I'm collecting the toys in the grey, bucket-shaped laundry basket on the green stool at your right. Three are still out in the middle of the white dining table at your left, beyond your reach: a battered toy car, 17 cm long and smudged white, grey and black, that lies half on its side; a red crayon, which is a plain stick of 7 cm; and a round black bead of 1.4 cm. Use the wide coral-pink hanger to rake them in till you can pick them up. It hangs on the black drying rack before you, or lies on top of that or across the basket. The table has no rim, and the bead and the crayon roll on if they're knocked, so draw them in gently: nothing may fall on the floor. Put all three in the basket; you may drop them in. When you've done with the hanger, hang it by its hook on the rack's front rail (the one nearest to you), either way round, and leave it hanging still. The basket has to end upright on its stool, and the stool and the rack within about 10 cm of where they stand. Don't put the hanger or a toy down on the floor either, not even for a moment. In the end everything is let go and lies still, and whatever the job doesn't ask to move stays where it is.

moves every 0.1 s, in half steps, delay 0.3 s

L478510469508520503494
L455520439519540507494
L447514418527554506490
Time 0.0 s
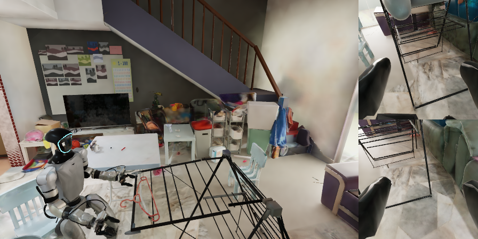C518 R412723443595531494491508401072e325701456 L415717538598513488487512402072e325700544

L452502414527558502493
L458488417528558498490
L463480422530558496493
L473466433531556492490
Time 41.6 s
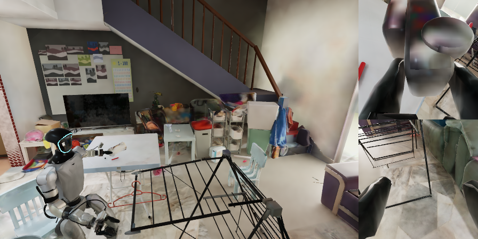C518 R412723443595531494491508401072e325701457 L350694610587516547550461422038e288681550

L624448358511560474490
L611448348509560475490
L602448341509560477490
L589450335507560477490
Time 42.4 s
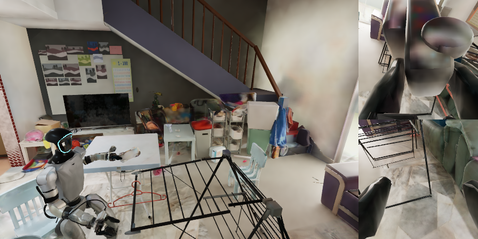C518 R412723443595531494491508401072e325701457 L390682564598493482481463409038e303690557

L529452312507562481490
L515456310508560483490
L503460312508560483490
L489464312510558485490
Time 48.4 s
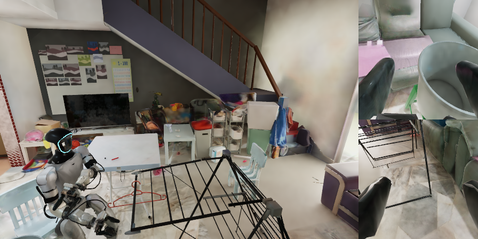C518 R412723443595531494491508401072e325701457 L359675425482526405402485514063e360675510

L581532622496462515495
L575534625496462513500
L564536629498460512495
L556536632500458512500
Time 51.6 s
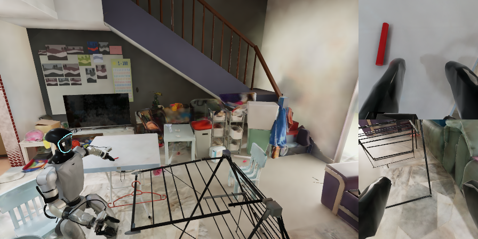C518 R412723443595531494491508401072e325701457 L346717618560565547568491427040e294678562

L479498511505498507500
L487492510505500505500
L489494508503500506500
L489492508
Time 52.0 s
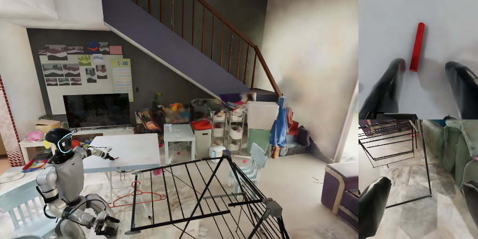C518 R412723443595531494491508401072e325701457 L341721629551565557577495437040e299679565

L491494505
L493496505
L496496503
hold
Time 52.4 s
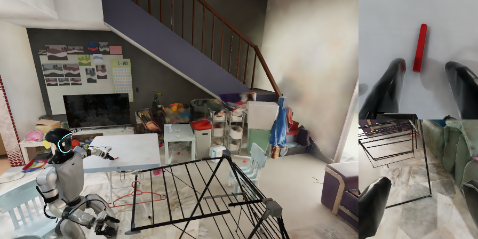C518 R412723443595531494491508401072e325701457 L340721630550565558577497437040e299679566

hold
hold
hold
hold
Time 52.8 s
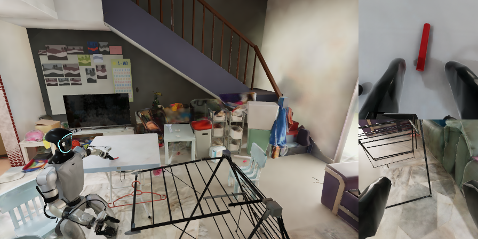C518 R412723443595531494491508401072e325701457 L339721630549565558577498437040e298678566

hold
L515514518489502510500
L527528537478504519500
L523538537480502519500
L501548522486498514500
L489538508493498507500
L495516505
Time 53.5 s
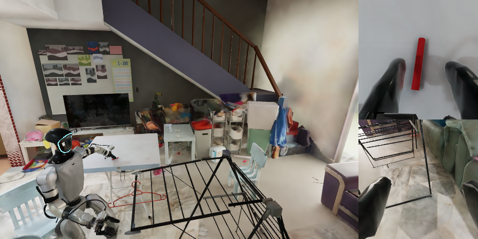C518 R412723443595531494491508401072e325701457 L345721635548570553575498434040e305676571

L496506499499502504460
L502506498498502502460
L503506496498502502474
L502506498498500502494
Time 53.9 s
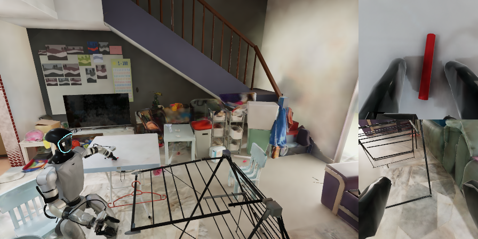C518 R412723443595531494491508401072e325701457 L344726637545574551576498436033e312675574

L501504496498500502494
L501504496498500500494
L501504496
L500504498
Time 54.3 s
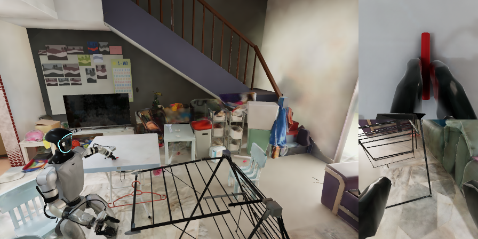C518 R412723443595531494491508401072e325701457 L344726637545574551576499435007e312675574

L500504498
L500504498
L500504498
L500504498
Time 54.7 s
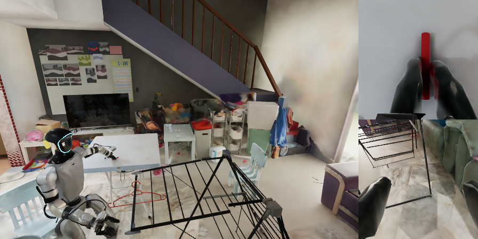C518 R412723443595531494491508401072e325701457 L344726637544574551576499435007e312675574

L497504496
L497504496
L497504496
L497504496
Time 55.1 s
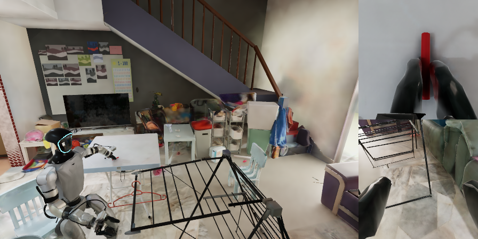C518 R412723443595531494491508401072e325701457 L344726637544574551576499435007e313675575

L498502498
L498504498
L498502498
L490468489
L483432478
L519418459497512496494
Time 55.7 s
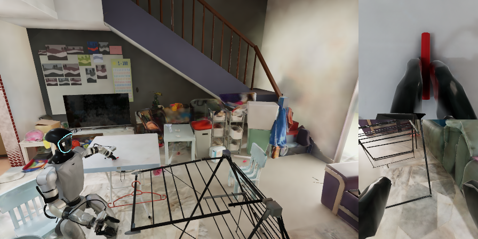C518 R412723443595531494491508401072e325701457 L344726637544574551576499435007e312675574

L576410449500528486494
L617434424496546482494
L629450408492554483494
L630466390490558483493
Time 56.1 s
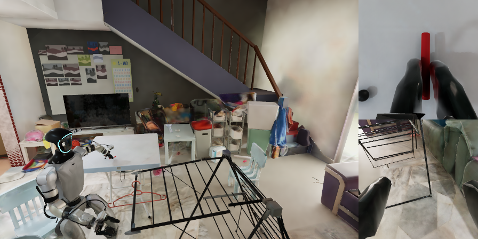C518 R412723443595531494491508401072e325701457 L342719631544578545574498433007e304672573

L628474376488560484493
L615482363486558484493
L604488357484558484493
L589490349482556484493
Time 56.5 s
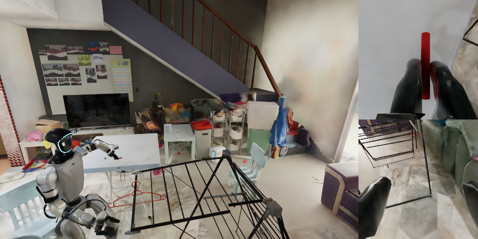C518 R412723443595531494491508401072e325701457 L361713613560576523550486415007e305672573

L580494344482554486493
L567492340480554487493e531514502
L561492336480552487493e536516501
L550488334480552485493
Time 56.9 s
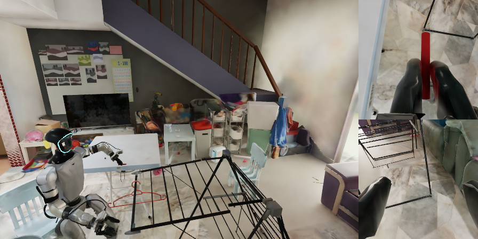C518 R412723443595531494491508401072e325701457 L377714588568573492518472406007e310675574

L548484330479550483493
L535480330479550483493
L527476329478550485493
L519468330478550485493
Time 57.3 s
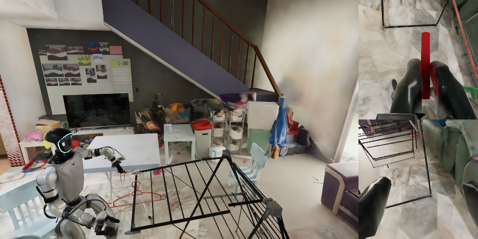C518 R412723443595531494491508401072e325701457 L386714559564566461486459410007e316679573

L513462331478550485493
L506456332479550483493
L500452333479548483493
L494448335483548480493
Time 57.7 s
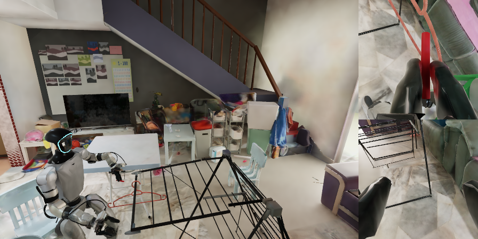C518 R412723443595531494491508401072e325701457 L390711532555556437461451422007e325685569

L488444340485546480493
L481442345487544480493
L475438348487544480493
L465436349487542480493
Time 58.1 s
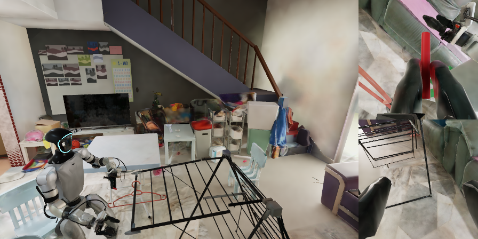C518 R412723443595531494491508401072e325701457 L389703502536541416436446446007e338690561

L460434352489542479493
L450434355491538477493
L445434360491536475493
L433438364491534475493
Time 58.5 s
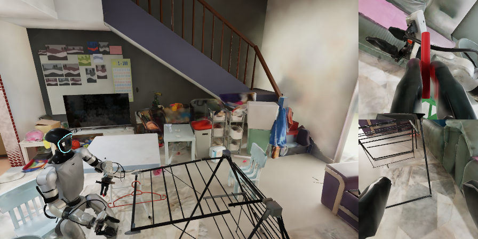C518 R412723443595531494491508401072e325701457 L384693475513531406418449472007e352690547

L427438367493534475493
L412442371492532473493
L404446376492530473493
L394452385492528471493
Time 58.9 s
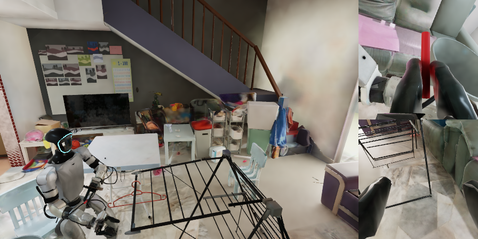C518 R412723443595531494491508401072e325701457 L373683449492525404409458496007e360685529

L389456392492526471493
L378464402490526469493
L373472410488524469493
L367482423486522470493
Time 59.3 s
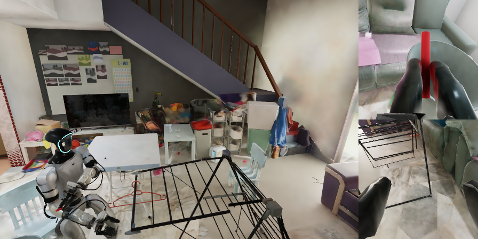C518 R412723443595531494491508401072e325701457 L351674425473525407406473520007e358675508

L362488432486522470494
L415490457489512477494
L473490479490502489494
L513486492492496499540
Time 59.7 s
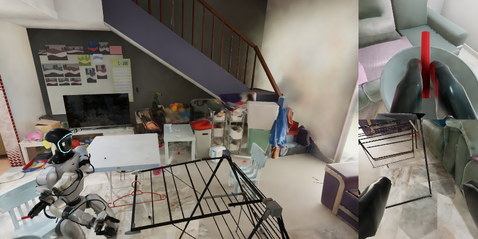C518 R412723443595531494491508401072e325701457 L325671411461527412408490537007e348666495

L503484496492498499540
L501484496494500497534
L501484496494500497514
L501486496494500499500
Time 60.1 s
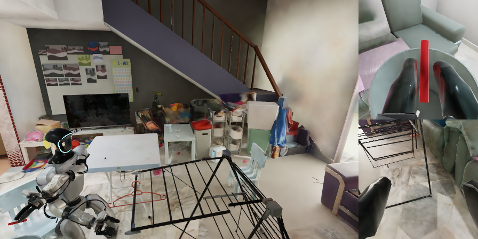C518 R412723443595531494491508401072e325701457 L318672407459528413409496541026e342663491

L502492498
hold
hold
hold
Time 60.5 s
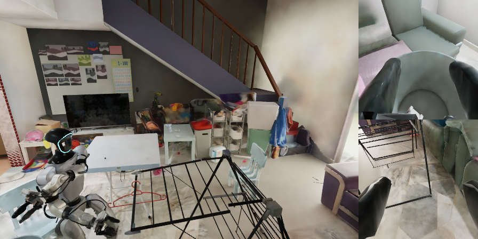C518 R412723443595531494491508401072e325701457 L318670407460527412409498541049e342662490

hold
hold
hold
L558498514503486508500
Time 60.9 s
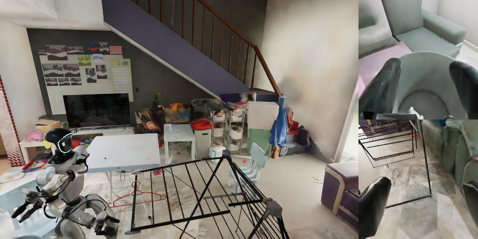C518 R412723443595531494491508401072e325701457 L318670407460526412409498541049e343663491

L617496529504474516500
L650500548507466519500
L633502559507468519500
L624504570505468520500
L624510578505466520500
L615516589503466520500
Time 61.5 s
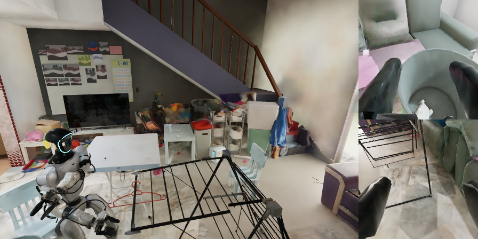C518 R412723443595531494491508401072e325701457 L340670412475526407403490523049e352668497

L610518596501464520500
L599524606501464520495
L592526611501462520495
L581532618500462518500
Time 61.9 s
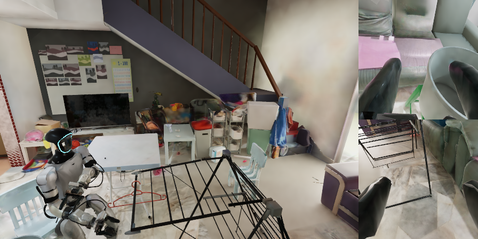C518 R412723443595531494491508401072e325701457 L365674427496527404403477498049e359676510

L575534621500460518500
L564538627500458516500
L556540630500458516500
L547542635502456516500
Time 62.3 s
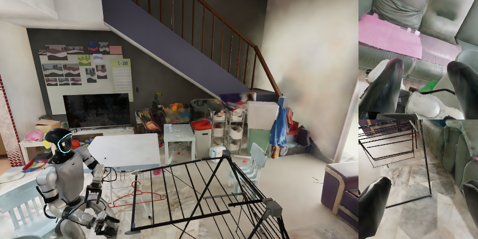C518 R412723443595531494491508401072e325701457 L382681445515530406409467475045e359685522

L541540636502456516500
L529540641504454516495
L524540644506454515496
L512538646506454515500
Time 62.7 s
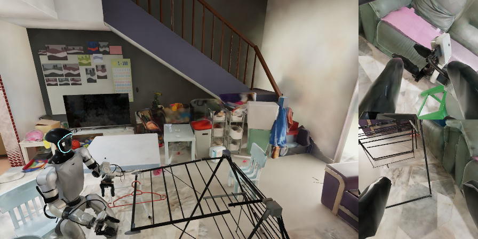C518 R412723443595531494491508401072e325701457 L394692470538535415425458449045e352692536

L506536649506452513500
L496534652508450513500
L492530652508450513500
L482526652510450513500
